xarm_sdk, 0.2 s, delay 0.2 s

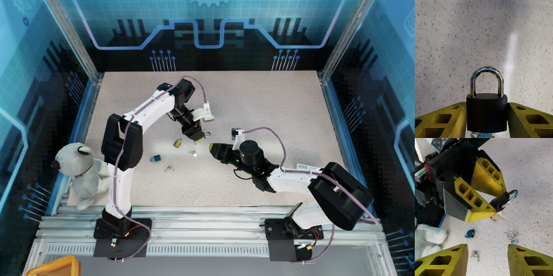R 270 -25 129, 62 72 -32, 34 -61 -72, 30. L 338 30 102, -19 -52 -84, -93 -17 32, 31. Camera -177 -7 949, 51 1 -86, 0 -100 -1
right.set_servo_cartesian([270.4, -25.2, 128.6, -114.0, -38.5, -25.4])
right.set_gripper_position(273)
left.set_servo_cartesian([337.6, 30.4, 101.8, 159.2, -26.7, -70.0])
left.set_gripper_position(287)

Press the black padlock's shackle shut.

right.set_servo_cartesian([272.1, -18.1, 129.9, -131.7, -60.8, -11.9])
right.set_gripper_position(276)
left.set_servo_cartesian([337.4, 36.8, 98.6, 155.3, -3.3, -29.7])
left.set_gripper_position(0)
